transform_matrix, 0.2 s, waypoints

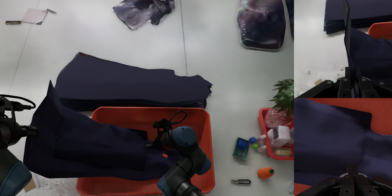R 450 53 199, 10 42 -90, 26 -89 -38, 0. L 385 466 554, 43 7 -90, -1 -100 -8, 9. Camera 146 52 1277, 47 3 -88, 6 -100 0
right matrix: 0.960 0.261 0.102 0.450 0.196 -0.886 0.419 0.053 0.200 -0.383 -0.902 0.199; gripper: 0.000
left matrix: 0.905 -0.009 0.425 0.385 -0.042 -0.997 0.068 0.466 0.423 -0.080 -0.902 0.554; gripper: 0.009

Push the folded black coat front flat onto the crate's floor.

right matrix: 0.986 0.150 0.078 0.440 0.093 -0.868 0.488 0.104 0.141 -0.474 -0.869 0.228
left matrix: 0.905 -0.010 0.425 0.385 -0.044 -0.997 0.069 0.466 0.423 -0.081 -0.902 0.554; gripper: 0.000
